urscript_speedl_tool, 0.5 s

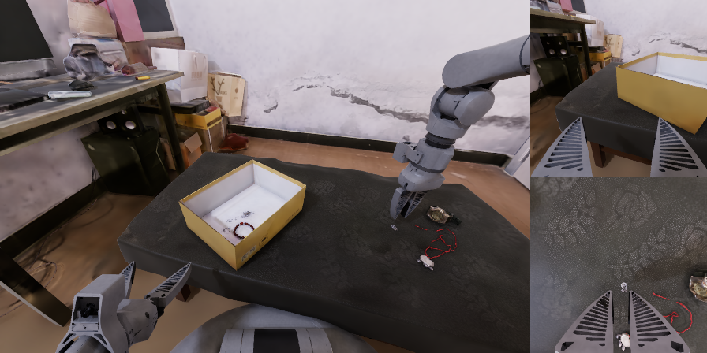R 411 469 465, 0 100 1, 98 0 20, 26. L -241 464 281, -1 41 91, 100 2 0, 119. Base. Camera 538, 0 58 81, 100 0 0

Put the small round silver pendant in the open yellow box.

speedl(in_tool([-0.015, 0.025, 0.012, -0.01, -0.04, 0.03]), a=5) # right
rq_move(199) # right
speedl(in_tool([0.000, 0.000, 0.000, 0.00, 0.00, 0.00]), a=5) # left
rq_move(2) # left
set_base([0.000, 0.000, 0.000])
